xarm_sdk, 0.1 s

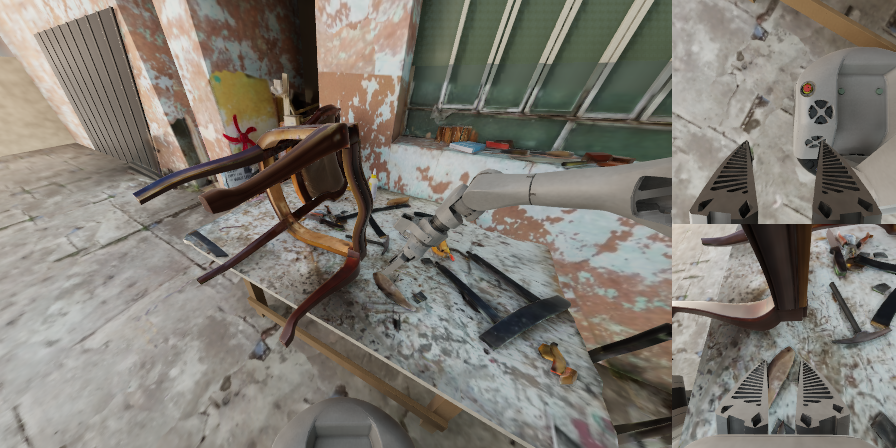R 573 -173 87, 16 42 -89, 84 -53 -10, 58. L -2 331 -242, 9 0 -100, 0 -100 0, 119. Base. Camera 53 25 653, 81 0 -58, -1 -100 0
right.set_servo_cartesian([573.3, -172.9, 86.8, -173.7, -25.9, 54.8])
right.set_gripper_position(410)
left.set_servo_cartesian([-1.7, 330.7, -241.9, -180.0, -5.3, -0.2])
left.set_gripper_position(842)
base.move(0.0, 0.0, 0.0)

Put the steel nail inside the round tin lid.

right.set_servo_cartesian([573.6, -182.6, 84.9, -178.6, -26.9, 70.1])
right.set_gripper_position(373)
left.set_servo_cartesian([-1.6, 330.8, -241.9, -179.9, -5.3, -0.3])
